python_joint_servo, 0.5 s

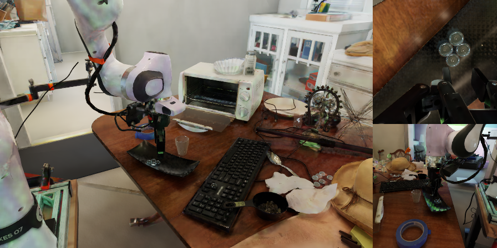R joints 23 12 8 -144 -5 154 46, 383 242 45, -4 -3 -100, 18 98 -3, 31. Camera 226 -481 542, 30 84 -46, 94 -34 -1
arm.servo_j([0.402, 0.203, 0.147, -2.512, -0.096, 2.680, 0.805])
arm.gripper.move(0.031)

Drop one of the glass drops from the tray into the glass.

arm.servo_j([0.382, 0.195, 0.158, -2.535, -0.085, 2.691, 0.779])
